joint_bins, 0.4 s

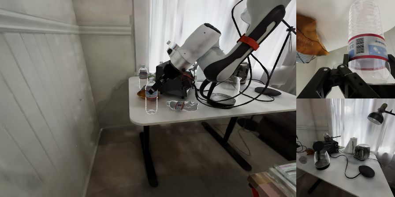R joints 33 30 9 -116 -56 186 41, 458 556 141, 35 52 -78, -83 56 0, 62. Camera -88 684 381, 87 -16 -46, -18 -98 0

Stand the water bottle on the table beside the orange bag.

137 131 118 129 128 133 130 85
